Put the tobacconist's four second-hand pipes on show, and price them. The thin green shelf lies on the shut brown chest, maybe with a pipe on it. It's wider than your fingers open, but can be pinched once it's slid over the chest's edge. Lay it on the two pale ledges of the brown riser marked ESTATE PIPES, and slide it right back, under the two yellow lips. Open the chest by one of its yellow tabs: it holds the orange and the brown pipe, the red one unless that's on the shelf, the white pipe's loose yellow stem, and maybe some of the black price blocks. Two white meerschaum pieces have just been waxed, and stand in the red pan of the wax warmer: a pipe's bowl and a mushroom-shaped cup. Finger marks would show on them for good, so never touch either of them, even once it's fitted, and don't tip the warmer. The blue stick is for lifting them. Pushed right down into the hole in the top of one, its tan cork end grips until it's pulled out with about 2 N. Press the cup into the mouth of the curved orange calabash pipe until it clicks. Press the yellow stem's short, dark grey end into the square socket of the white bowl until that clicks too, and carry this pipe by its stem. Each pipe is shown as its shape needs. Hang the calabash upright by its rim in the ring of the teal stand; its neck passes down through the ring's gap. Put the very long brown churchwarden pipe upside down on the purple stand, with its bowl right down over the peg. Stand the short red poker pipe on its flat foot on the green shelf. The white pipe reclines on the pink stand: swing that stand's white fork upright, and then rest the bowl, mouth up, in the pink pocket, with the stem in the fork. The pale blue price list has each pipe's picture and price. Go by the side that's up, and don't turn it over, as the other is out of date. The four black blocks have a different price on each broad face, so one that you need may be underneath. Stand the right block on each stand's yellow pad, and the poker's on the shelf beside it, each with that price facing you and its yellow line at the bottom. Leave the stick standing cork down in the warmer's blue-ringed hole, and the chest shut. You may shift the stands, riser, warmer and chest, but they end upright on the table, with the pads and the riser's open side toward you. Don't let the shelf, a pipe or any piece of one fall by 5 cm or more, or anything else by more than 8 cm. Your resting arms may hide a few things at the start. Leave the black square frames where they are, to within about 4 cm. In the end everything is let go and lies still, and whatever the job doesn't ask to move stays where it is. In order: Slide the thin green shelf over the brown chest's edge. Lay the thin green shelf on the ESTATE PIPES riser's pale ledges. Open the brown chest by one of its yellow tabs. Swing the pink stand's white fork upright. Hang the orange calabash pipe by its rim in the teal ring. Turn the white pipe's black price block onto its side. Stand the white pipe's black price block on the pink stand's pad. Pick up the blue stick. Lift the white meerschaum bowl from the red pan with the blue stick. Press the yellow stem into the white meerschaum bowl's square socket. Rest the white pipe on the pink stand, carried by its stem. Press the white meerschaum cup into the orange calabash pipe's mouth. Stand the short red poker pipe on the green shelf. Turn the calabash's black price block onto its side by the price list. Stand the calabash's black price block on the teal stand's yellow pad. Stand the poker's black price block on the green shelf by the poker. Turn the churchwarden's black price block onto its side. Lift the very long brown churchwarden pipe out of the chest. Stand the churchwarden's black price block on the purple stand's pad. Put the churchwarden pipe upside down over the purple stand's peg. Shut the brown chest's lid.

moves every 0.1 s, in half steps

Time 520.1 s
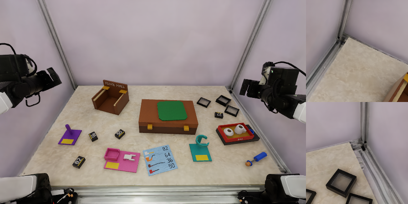C540 R614592392527535590596500471091 L388585387477539589589472535091

R477502520491496505500 L522494520507496495493
R454506540483492507500 L543488539517492488493
R435504555477490511500 L559482556524488483500
R423496560480488513492 L569478559529488481494
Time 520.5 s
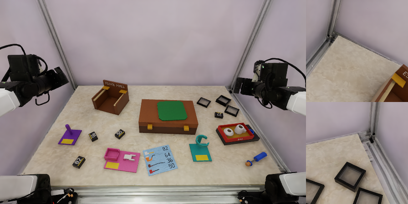C540 R608594398522544587597500476090 L397586392480538590588467533084

R425492552483490512492 L566476551529486481494
R424492550483490512494 L567472544529488481500
R442494536487494509500 L548474535525488486500
R440496535488494507500 L548476528524490483494
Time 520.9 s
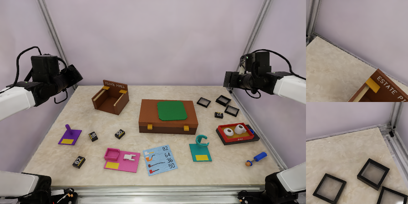C540 R597594406515552584598502481083 L409586398482532593585458531078

R435502533486494506500 L555478525522490482494
R422500542486492506500 L574478526524492478500
R437500533488494505500 L561482521520494483500
R438506527488494505493 L559482516520492481495
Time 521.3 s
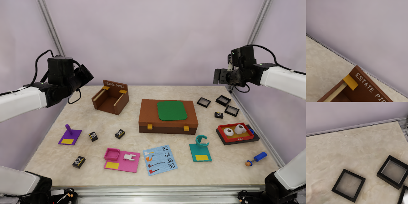C540 R587595412510558581599503486082 L420586401485529595582451528073

R436508522487496505493 L558478509524490478495
R421506530487494505495 L577478507525492477500
R432506525488494505500 L564484505521494479500
R436514517487496503500 L559490502518494478495
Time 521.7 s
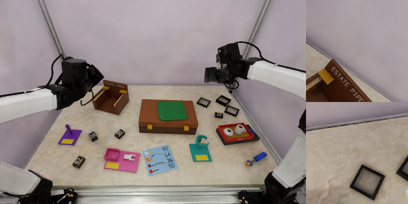C540 R576597417505563578599504490076 L432586402489523597579443523069

R436518513486496502500 L558490500518492478495
R420516518486494502500 L575490497520494474500
R430512515489496504500 L568492498517496479500
R433520509488496501493 L563494498516494477495
